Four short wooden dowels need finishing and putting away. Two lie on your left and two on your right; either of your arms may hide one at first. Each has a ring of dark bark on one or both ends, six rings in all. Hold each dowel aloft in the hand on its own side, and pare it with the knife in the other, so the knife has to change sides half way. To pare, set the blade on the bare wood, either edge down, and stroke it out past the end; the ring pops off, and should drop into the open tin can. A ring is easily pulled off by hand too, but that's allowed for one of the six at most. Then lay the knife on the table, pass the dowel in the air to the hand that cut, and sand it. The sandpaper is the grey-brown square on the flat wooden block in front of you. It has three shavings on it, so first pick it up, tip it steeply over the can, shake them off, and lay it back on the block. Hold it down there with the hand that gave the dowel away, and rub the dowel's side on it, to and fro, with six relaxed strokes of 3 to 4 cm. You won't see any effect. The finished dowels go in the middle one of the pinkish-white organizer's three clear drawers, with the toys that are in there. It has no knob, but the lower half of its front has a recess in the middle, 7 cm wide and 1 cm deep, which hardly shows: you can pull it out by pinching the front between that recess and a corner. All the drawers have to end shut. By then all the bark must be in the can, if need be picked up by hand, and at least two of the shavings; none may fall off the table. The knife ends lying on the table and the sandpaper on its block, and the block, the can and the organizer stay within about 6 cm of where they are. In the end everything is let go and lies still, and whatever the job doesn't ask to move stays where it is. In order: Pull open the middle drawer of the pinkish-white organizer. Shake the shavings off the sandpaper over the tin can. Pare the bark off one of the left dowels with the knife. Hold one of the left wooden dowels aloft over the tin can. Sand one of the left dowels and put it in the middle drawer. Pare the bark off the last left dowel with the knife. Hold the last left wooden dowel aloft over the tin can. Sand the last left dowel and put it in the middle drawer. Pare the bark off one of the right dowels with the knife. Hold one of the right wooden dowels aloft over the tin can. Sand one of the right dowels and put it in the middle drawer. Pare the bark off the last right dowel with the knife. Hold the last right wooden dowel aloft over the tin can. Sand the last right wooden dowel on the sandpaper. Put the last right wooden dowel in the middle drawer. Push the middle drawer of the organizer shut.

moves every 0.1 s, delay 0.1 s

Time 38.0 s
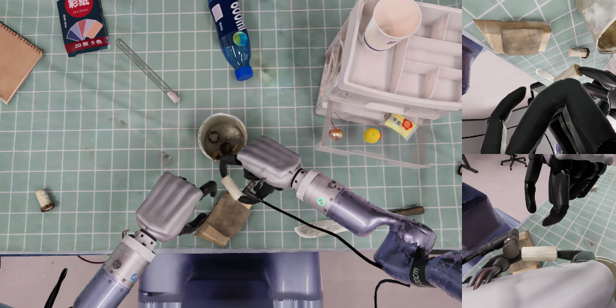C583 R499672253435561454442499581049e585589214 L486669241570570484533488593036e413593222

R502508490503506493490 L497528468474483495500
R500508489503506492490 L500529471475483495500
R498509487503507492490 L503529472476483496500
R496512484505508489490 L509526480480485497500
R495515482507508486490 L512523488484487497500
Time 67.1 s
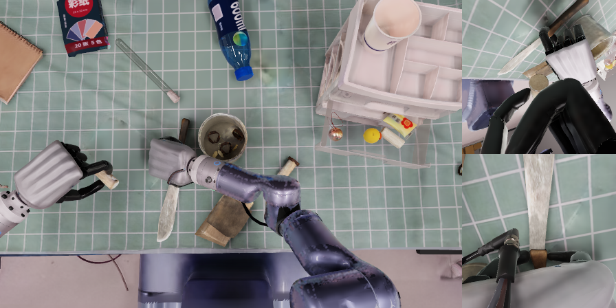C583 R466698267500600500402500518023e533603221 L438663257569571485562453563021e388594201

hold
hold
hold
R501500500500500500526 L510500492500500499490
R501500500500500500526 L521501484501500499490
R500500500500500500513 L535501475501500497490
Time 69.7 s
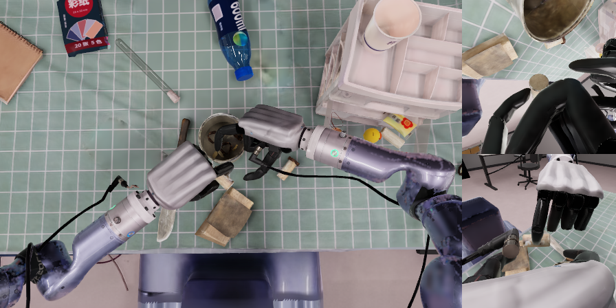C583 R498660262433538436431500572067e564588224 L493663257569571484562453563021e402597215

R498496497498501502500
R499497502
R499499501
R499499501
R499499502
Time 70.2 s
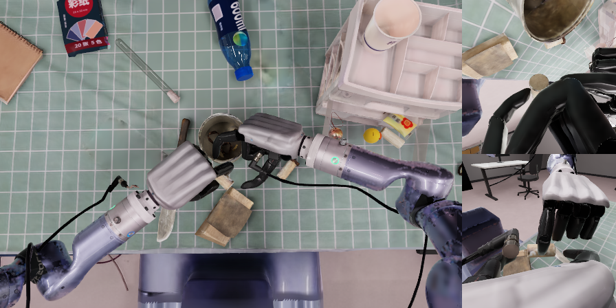C583 R498659261432535436431500573067e565588224 L493663257569571484562453563021e402597215

hold
hold
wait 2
R496504497
R492507495499499499500
R491509493
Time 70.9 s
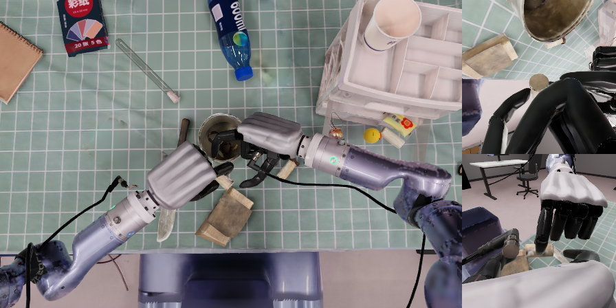C583 R496660261432536436431500573067e565589224 L493663257569571484562453563021e402597215

R492509493
R496505495499500500460
R499501498499500500460
R500500500500500500460
R501500500500500500462
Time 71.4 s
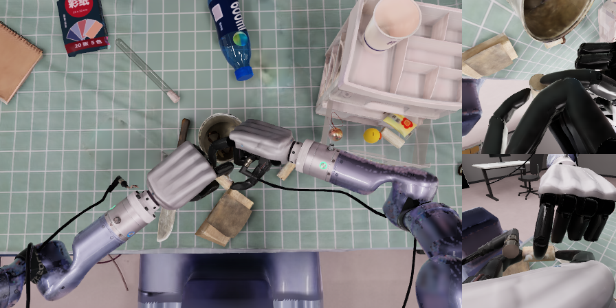C583 R494662259433535435431501572044e563590224 L493663257569571484562453563021e402597215

R501500500500500500462
R501500500500500500462
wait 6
L500500500500500500528
L500500500500500500528
L500500500500500500516
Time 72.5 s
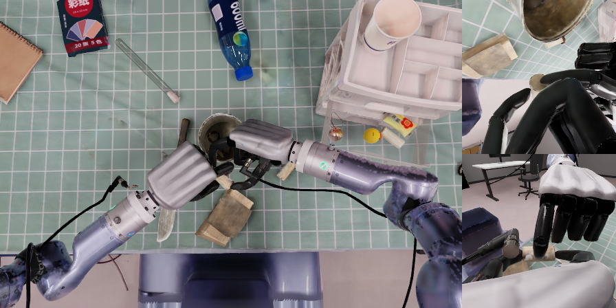C583 R494662259433535435431501572045e563590224 L493663257569571484562453563034e402597215

L501499500500500500506
hold
hold
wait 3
L494491497499499500500
L488482494497498500500
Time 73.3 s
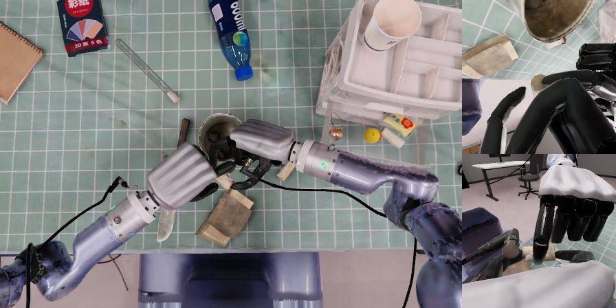C583 R494662259433535435431501572045e564588224 L493662256569571483562454563036e401596214

R503508495504503495490 L486488487489492499500
R506517490507505491490 L487500481482487499500
R505517487507507490490 L490513473477484498500
R505517488508509489490 L491519472476483498500
R504515487507509490490 L493524469475482499500
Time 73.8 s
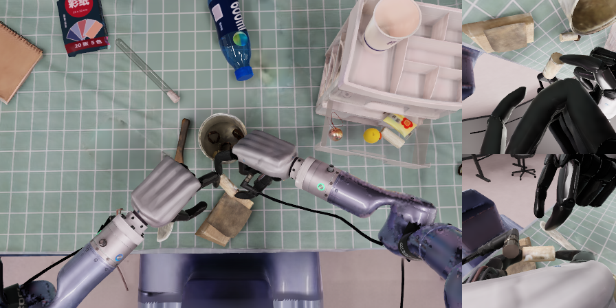C583 R497671254436555447436500577045e568584224 L486664246574564479545476586036e396594210

R503514487506509490490 L495526468475482500500
R502513487507509489490 L497528467475482499500
R500513485506509489490 L499529468476482500500
R498513484507509487490 L503529472477482501500
R496514482508510485490 L507529475478483501500
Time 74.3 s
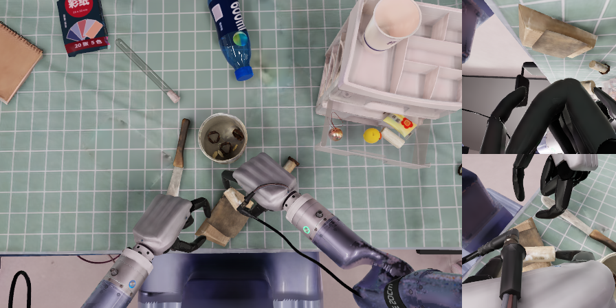C583 R500679247447578466447500585045e568585223 L485679231581555479514516598036e400605208

R492514482508510484490 L511525484482486502500
R490515483508510482490 L513522491486488502500
R490518488506508488490 L513519501493493501500
R492520491503505494490 L511518505498498500500
R499517495502502496490 L505514504
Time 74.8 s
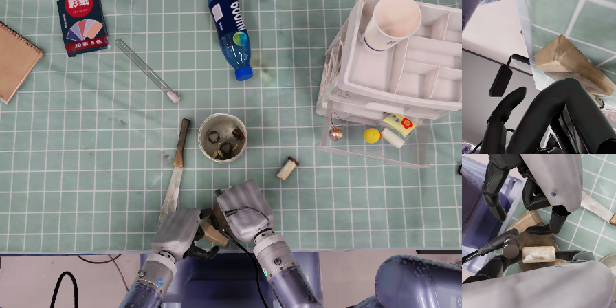C583 R496688240465592484459501591045e554597224 L490690228583553482497536593036e409614209

R501512495 L500511499
R504510495 L497510496
R505509494 L496510496
R503505496 L497506497
R502504496 L497505497
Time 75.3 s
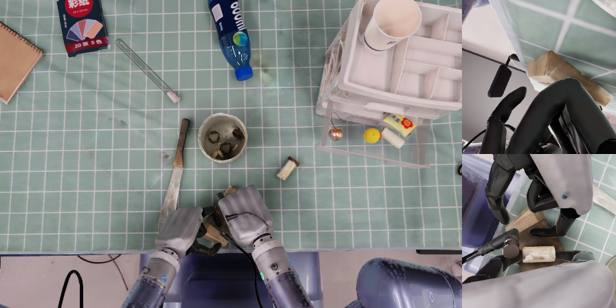C583 R497691238465593486460498591045e552602223 L490693227584552483498534594036e410616208

R502504496 L497505497
R502504496 L497505497
R502504496 L497505497
R502504496 L497505497
R502504497 L497505497
R502504497 L497505497
R502504496 L497505497
R502504496 L497505497
R502504496 L497505497
R502504496 L497505497
R502504496 L497505497
R499500500 L497505497
R496496503 L497505497
R499497502 L497505497
R502499502 L497505497
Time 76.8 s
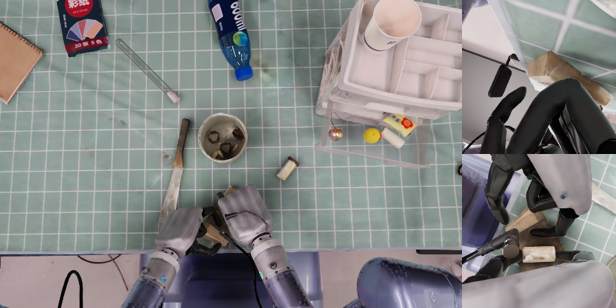C583 R497691239466593484459501591045e552601223 L490693227584552483498534594036e409616208

R506500504 L497505497
R508500505 L497505497
R510500507 L497505497
R510500507 L497505497
R511500508 L497505497
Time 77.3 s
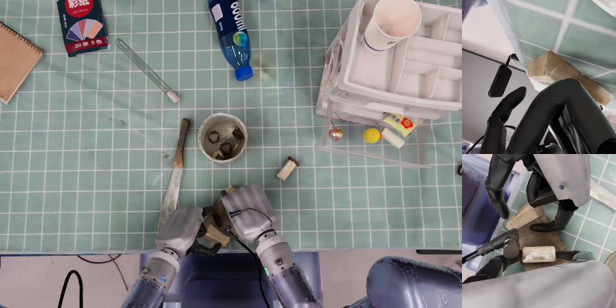C583 R500691240465592484459500591045e554599223 L490693228584552483498534594036e409616208

R511500507 L497505497
R511500508 L497505497
R510501508 L497505497
R505501503 L497505497
R500501498 L497505497
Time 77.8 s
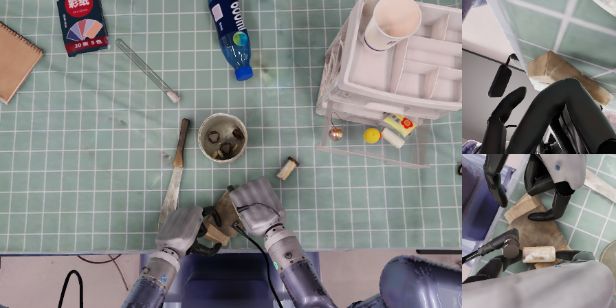C583 R503691242465592484459500591045e556598224 L490693228584552483498534594036e409616208

R497501496 L497505497
R495501494 L497505497
R492501492 L497505497
R490501490 L497505497
R488501488 L497505497
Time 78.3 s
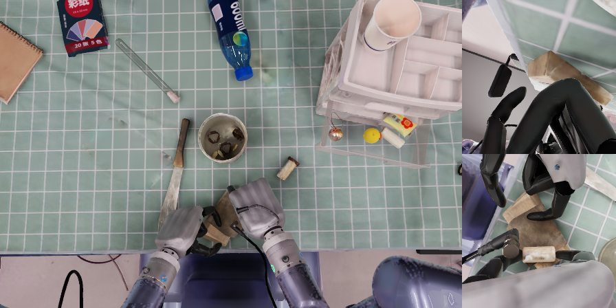C583 R502691242467593487461499592045e555600223 L490693228584552483498534594036e409616208

R487501487 L497505497
R487501488 L497505497
R486501487 L496505497
R494501492 L496505497
R501501497 L497505497
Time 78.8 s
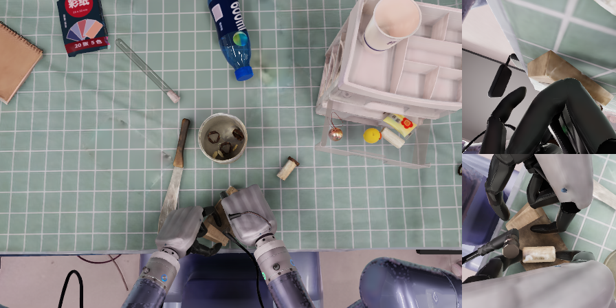C583 R498691238466593486460499592045e553602223 L491693228584552483498534594036e409616208

R505501500 L497505497
R508501502 L497504497
R510501504 L497504497
R511501506 L497505497
R508501505 L497505497
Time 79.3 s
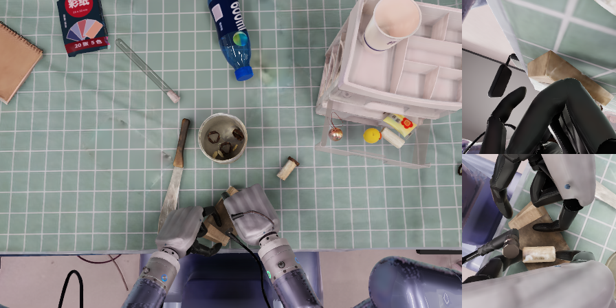C583 R500691239465592484459500591045e555600223 L491693228584552483498534594036e410616208

R509501505 L496504497
R510501506 L496504497
R510501506 L496505497
R510501506 L497505496
R510501507 L497504497
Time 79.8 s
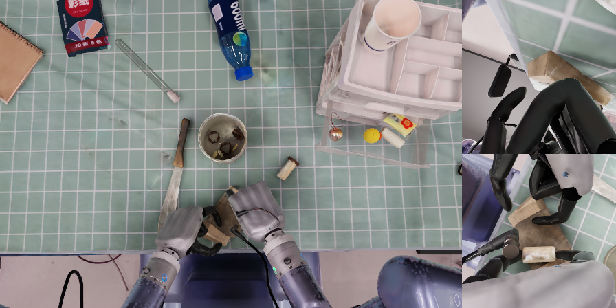C583 R502691240465592484459500591045e557599223 L491693228584552483498534594036e410616208

R510501507 L496505497
R507501505 L496505497
R506501504 L496504497
R505501503 L496504497
R505501503 L496505497
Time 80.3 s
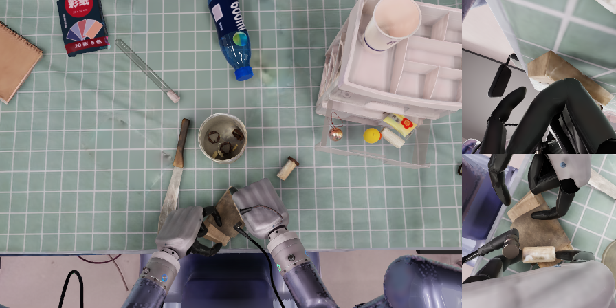C583 R504691242465592484459500591045e558598223 L491693228584552483498534594036e410616208

R504501503 L497505496
R504501502 L497504496
R504501502 L496504497
R504501502 L496505497
R503501502 L496505497
R503501502 L496505497
R503501502 L496505497
R503501501 L496504497
R503501501 L496505497
R503501501 L497505496
R503501501 L497504496
R502501501 L496505497
R502501501 L496505497
R502501501 L496505497
R502501501 L496505497
R502501501 L496504497
R502501501 L496505497
R502501501 L497505496
L497504497
L496505497
L496505497
L496505497
R499501498 L496505497
R496501495 L496505497
R494501493 L496505497
R491501491 L496505497
R489501489 L496505497
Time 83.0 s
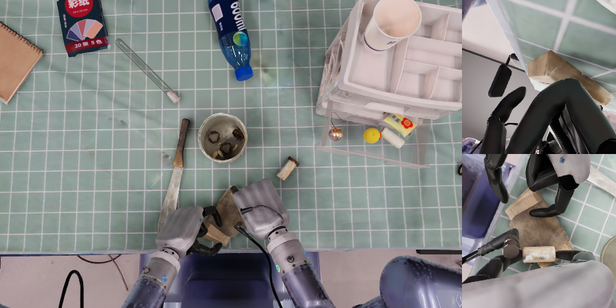C583 R504691242467593487460499592045e557600223 L491693228584552483498534594036e410616208

R487501487 L496505497
R484501486497499502490 L496504497
R482501484497498503490 L496504497
R480501482497497503490 L496505496
R480501481497497502490 L497505497
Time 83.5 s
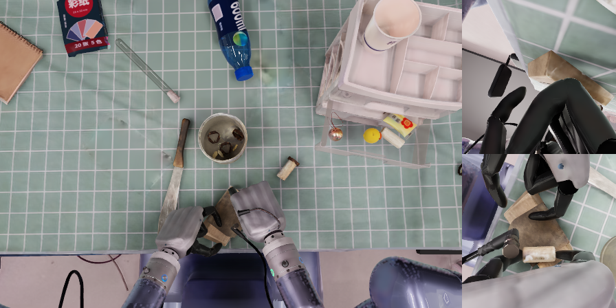C583 R502691240467594489462498592045e555602222 L491693227584552483498534594036e410616208

R488501486497498502490 L496505497
R496501491497498502490 L496505497
R501501496497498502490 L497504497
R503501499 L497504497
R505501500 L496504497
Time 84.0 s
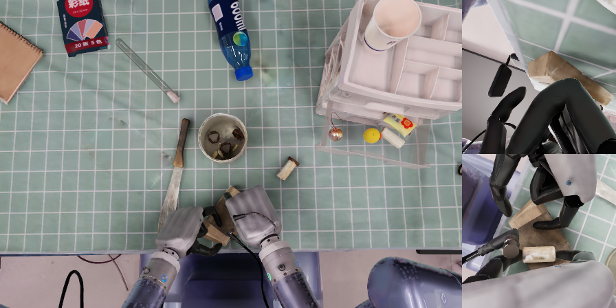C583 R501691238465592485460499592045e556602222 L491693227584552483498534594036e410616208

R508501502 L496504497
R509501503 L497504497
R510501504 L497504497
R510501505 L496504497
R511501506 L496504497
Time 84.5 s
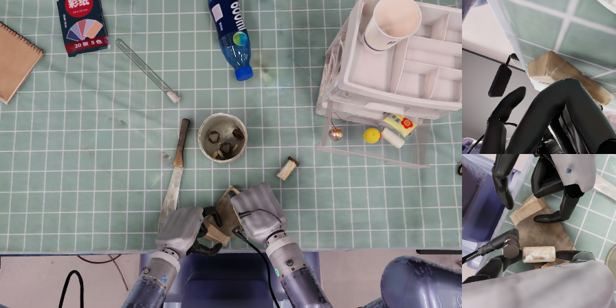C583 R504691240464592484459500591045e558600223 L491693227584552483498534594036e410616208

R505502502 L497504497
R500502497 L497504497
R495502494 L497504498
R493501492 L497504498
R490501490 L496504498
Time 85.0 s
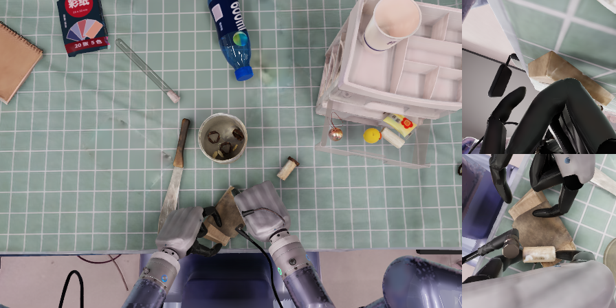C583 R505691240466593486460499592045e558600222 L491693227584552483498534594036e410616208

R488501488 L496504498
R486501487 L497504497
R484501485498498502490 L497504497
R482501483497498502490 L497504497
R480501481496497502490 L497504498
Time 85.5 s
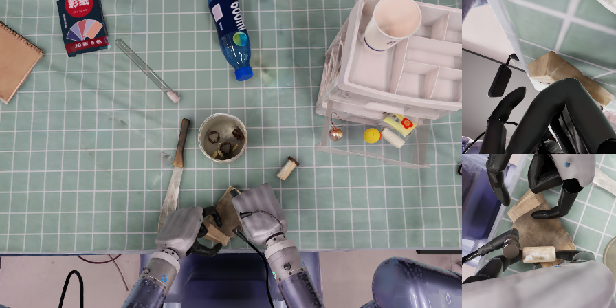C583 R503691239467594489462498593045e556602222 L491693227584552483498534594036e410616208

R484498487497497502490 L497504498
R488495492497498502490 L497504498
R497485497498499502490 L504493504
R503476501 L511481510
R502482504 L510483509
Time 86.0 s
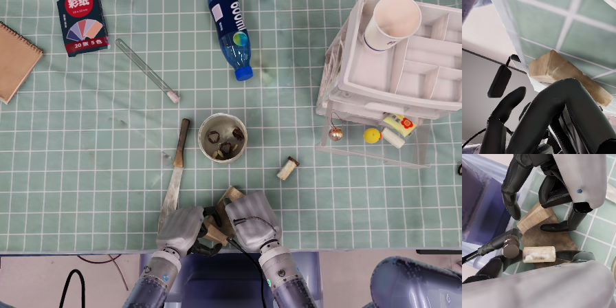C583 R502687236467593484461502592045e556601223 L492691228583553481497537593036e411615209

R496492502 L507490506
R494496499 L501497502
R494496499 L502497503
R494496499 L502497502
R494497499 L502497502
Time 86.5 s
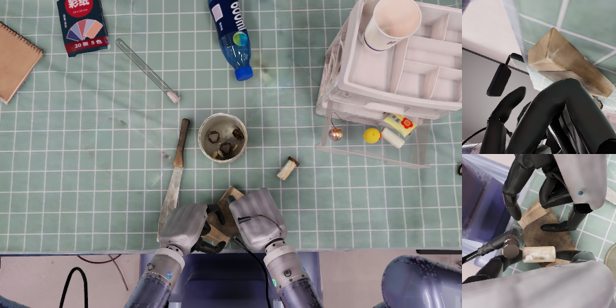C583 R502686237467593485461501592045e557598223 L493689229583553482497536593037e412614211

R495498500 L502497502
R497498500 L501498501
R498499499 L501499501
hold
hold
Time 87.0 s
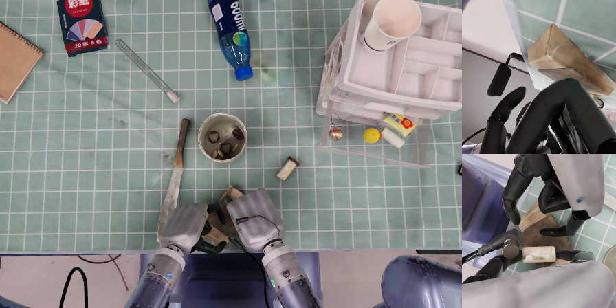C583 R501685236466593485460501592045e559595224 L493689229583552482498536593037e412613212

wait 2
R510494508501498499490 L498498504504504501511
R520489515502496498490 L495497508508508502511
R535483524504495495490 L491497512513513504507
R542479527504494494490 L490498515517517506505
R549476530506494493490 L488500516519519507500
R552476530507493493490 L488501516519520507500
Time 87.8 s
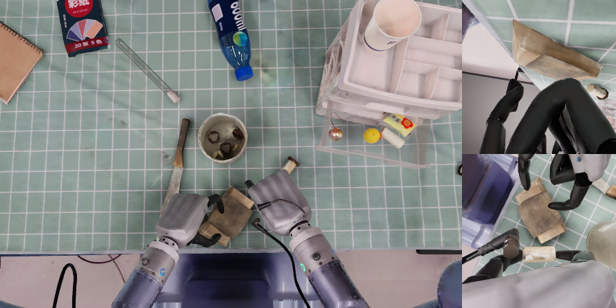C583 R517676248473595488452497588045e568580223 L490687236574563477519512597043e408608213

R554476528507493492490 L486502516518520507500
R557476527509493491490 L486502516518520507500
R557478526510493491490 L486502516518520508500
R559480525510493491490 L486502516517521509500
R559483525510493490490 L486501517517521509500
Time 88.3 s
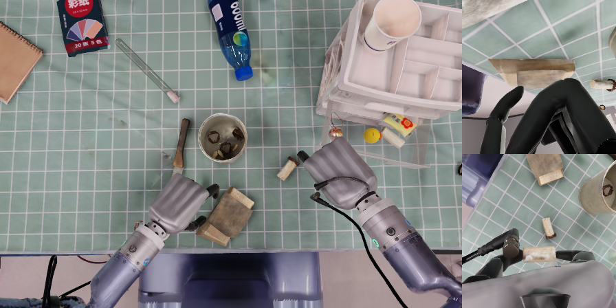C583 R544664263485599501441490580045e580565217 L484687244556580476553487584043e405601215

R560487526511493489490 L485501518517521509500
R560494525511493489490 L485500518516521510500
R560498525511493488490 L485500518516521511500
R555508523511492487490 L485499518516522511500
R549515520511492487490 L485499518516522511500
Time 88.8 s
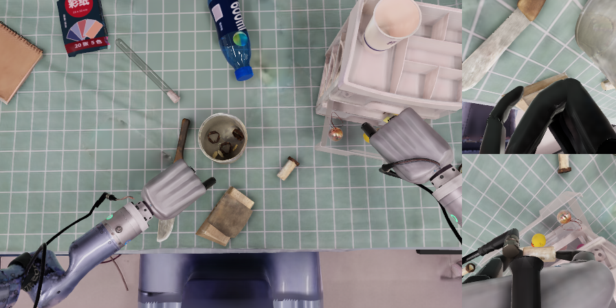C583 R573660279503598522428487569045e587568212 L477686253533593484583479552044e406593218

R530526510506495492490 L485498519516522511500
R513533502502498496490 L486498519515522511500
R502530499 L486500519515521512500
R501522499 L486502519515521512500
R501511500 L488504516513521511500
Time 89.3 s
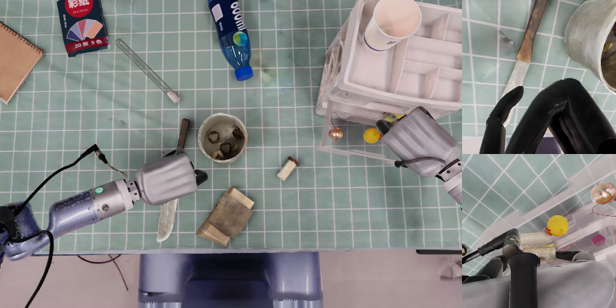C583 R580673281509596528424489564045e590584211 L470686262510599502599490512044e412589223

R502504500 L489506515513520511500
R502500501 L492507511510516510500
L494506508508513508500
L497504504504507504500
L499502500
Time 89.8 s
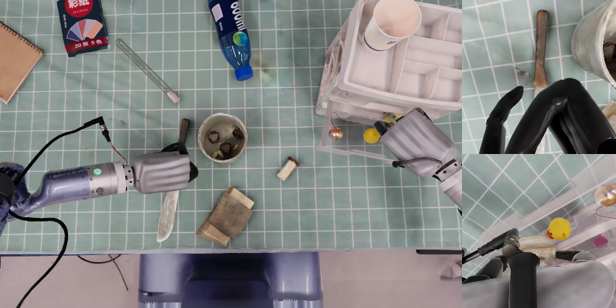C583 R581674281509596528424489564045e590586211 L466688268497599517599505486044e417590225

hold
hold
hold
hold
R500500500501500500525
R500500500500500500525
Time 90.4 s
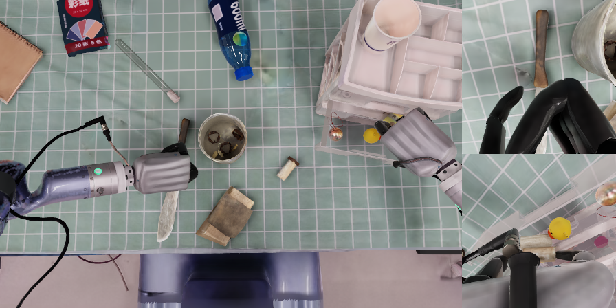C583 R581674281510596528424489564045e590586211 L466688267498599516599505486044e417590225

R499500499500500500519
R499500500500500500507
hold
hold
hold
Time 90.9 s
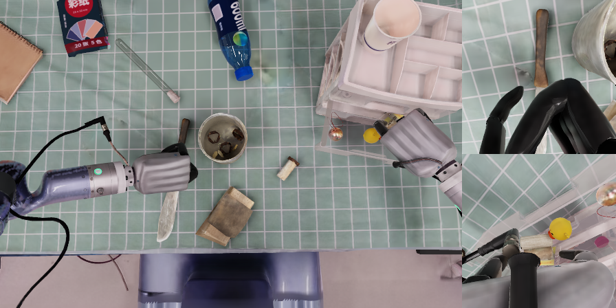C583 R581674281509596528424489565056e590583211 L466688267497599516599505486044e417590225

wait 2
R500486500
R500471500
R491462499499498501500
R480463495496496501500
R459478489493494502500
R443493485491493503500
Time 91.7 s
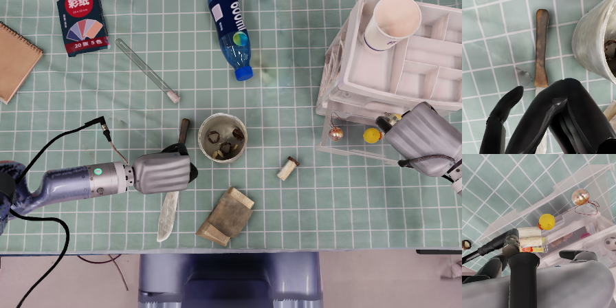C583 R572659279506597523422490562056e587570213 L466688267497599516599505486044e417590225

R436508481489493504489
R437514484490494503489
R441525484490495502500
R442533483489496502500
R453542484489497501500
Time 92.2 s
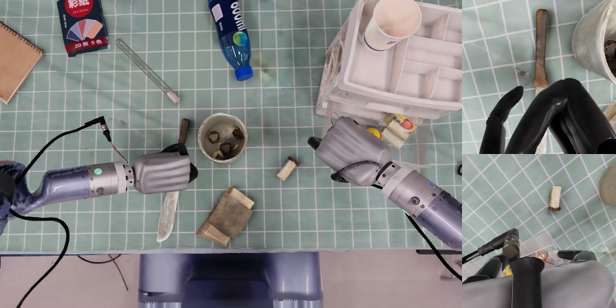C583 R541669270500600505417498555053e577567219 L466688267497599516599505486044e417590225

R460547486490498501500
R473543490492499500500
R481536492494499500500
R491520497
R498507498
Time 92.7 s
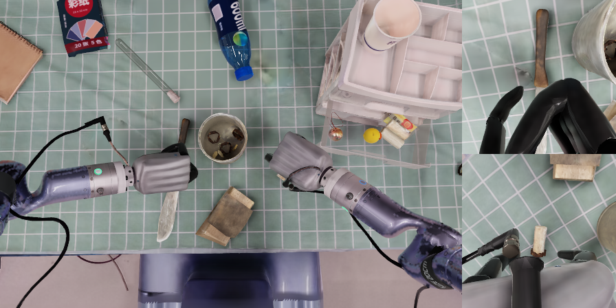C583 R528687265500600492415504553053e570578223 L466688267497599516599505486044e417590225

hold
hold
hold
R501507499502503500500 L500508500
R501513499503505499500 L500516500
R499519495501505500500 L500520498
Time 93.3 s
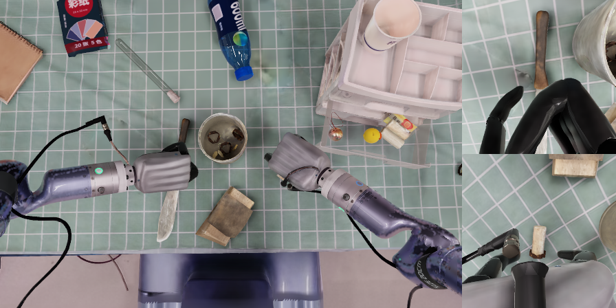C583 R529690265501600496417503556053e570582223 L466691268497599517599505486044e418593224

R498519497501503501500 L500519498
R499518498 L500517498
R499516499 L500516498
R499510499500500500460 L501510499500501500460
R499504499500500500460 L501504499500501500460
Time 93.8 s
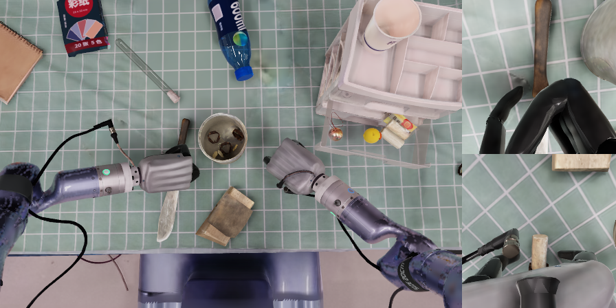C583 R529698265500600497419502558024e570590222 L466699268497599517599505486027e419602221

R500500500500500500481 L500501499500500500479
R500500500500500500486 L500500499500500500482
R500500500500500500486 L500500498499500500482
R500500500500500500486 L499501499499500500482
R499489496 L499489499
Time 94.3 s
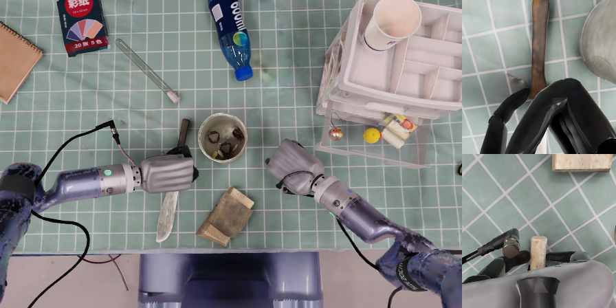C583 R528698265500600497419502558020e571589222 L466699268497599516599505485024e419601222

R498478492 L500478499
R497471492 L500470502
R497471492 L500469505
R498483496 L500482503
R499494500 L501493503
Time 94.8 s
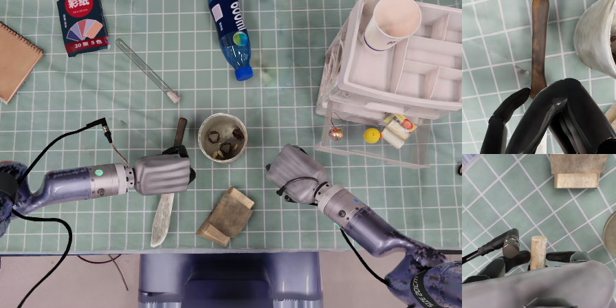C583 R528687260500600497419502558020e572580223 L466688267497599516599505485024e418591225

L501498502
L501498502
L501498501
L501498501
L501499501
L500499501
hold
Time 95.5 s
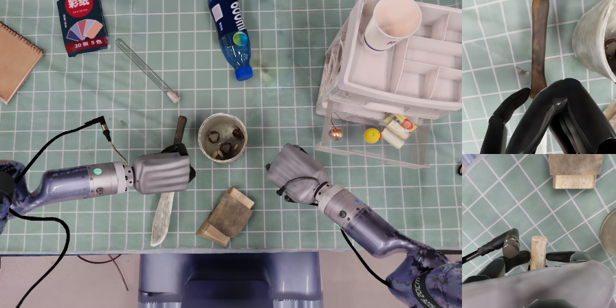C583 R528686261500600497419502558020e572579223 L466688267497599516599505485024e418589225

hold
R497501500497505502490 L502493504506503499490
R493501499493511504490 L504486508511506498490
R488500499489516506490 L508477511515509496490
R485500499486519508490 L509473513519512496490
R485500500484521509490 L511470514522513497490
R485500500484522509490 L513469513523512497490
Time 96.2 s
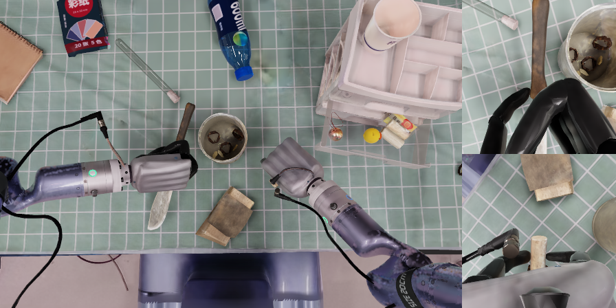C583 R522687260485596477438509578020e569577224 L470676274507588546595509469024e416588225

R485498499484522508490 L516470511523512497490
R485497498483522509490 L518471511523512497490
R486496498483521510490 L518471510523511497490
R487496499484521510490 L519471508524511497490
R488494500484521510490 L520472504524511498490
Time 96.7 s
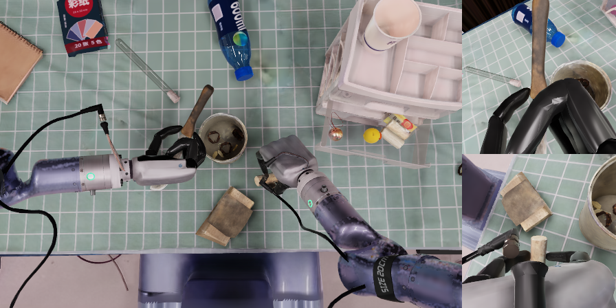C583 R515686259457582461470528591020e565572225 L479660280523559577587522456024e416587225

R488492499483521511490 L520472503524511498490
R490490500483520512490 L520472501524511498490
R490490501484520512490 L520471500524510498490
R492488503484520513490 L521471496524510497490
R492487504484520514490 L522471495525510497490
